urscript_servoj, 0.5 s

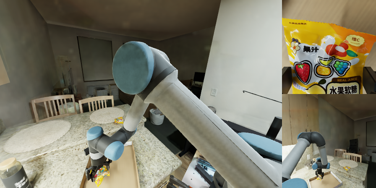R joints -156 -37 104 -156 -90 13, 482 366 76, -1 0 -100, 20 -98 0, 76. Camera 29 425 694, 77 -57 -29, -59 -81 3
servoj([-2.7162, -0.6532, 1.8190, -2.7305, -1.5739, 0.2242])
rq_move(27)

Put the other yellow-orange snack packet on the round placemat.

servoj([-2.7283, -0.7364, 1.8263, -2.6585, -1.5735, 0.2146])
